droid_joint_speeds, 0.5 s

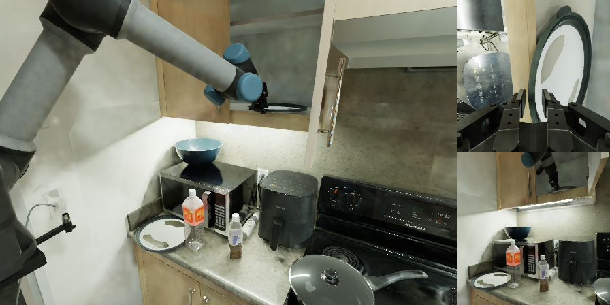R joints -211 -55 82 -163 -70 -108, 823 -245 677, 76 -6 -65, 65 -6 76, 23. Camera -77 -604 788, 82 48 -30, 51 -86 0

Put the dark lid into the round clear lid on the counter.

[0.00, 0.00, 0.00, 0.02, -0.01, -0.01, 1.00]
